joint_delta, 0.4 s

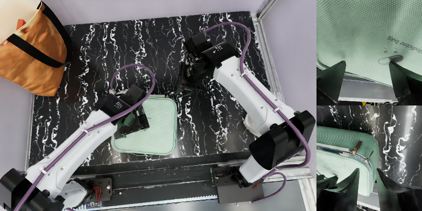R joints 22 114 99 -64 -15 33, 341 -98 130, 7 31 -95, -16 -94 -32, 29. L joints -41 100 76 -66 0 -54, 209 97 101, 1 1 -100, 25 -97 -1, 75. Camera 146 3 768, 22 -2 -97, -9 -100 0

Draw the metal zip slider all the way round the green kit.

R526493471465594751501 L500528469515478511501
